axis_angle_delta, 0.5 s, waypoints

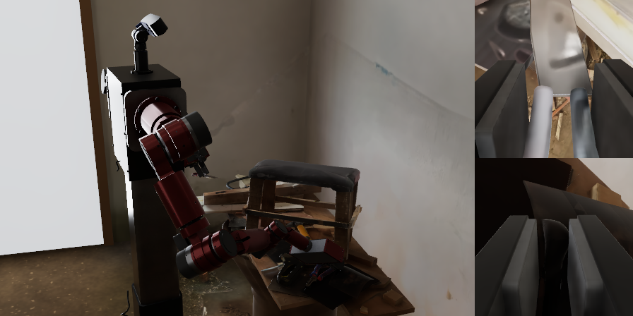R 494 -458 112, 78 -1 -63, 34 -83 43, 12. L 364 500 98, 31 -56 -77, -88 -47 0, 24. Camera -342 -1652 997, 36 87 -34, 93 -38 0

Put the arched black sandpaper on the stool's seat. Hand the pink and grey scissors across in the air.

right position: 0.5 0.4 8.4; rotation: 0.56 -0.08 -0.83 19.7; gripper: 0.0
left position: 0.0 0.0 0.0; rotation: 0.20 0.15 0.97 0.1; gripper: 1.3
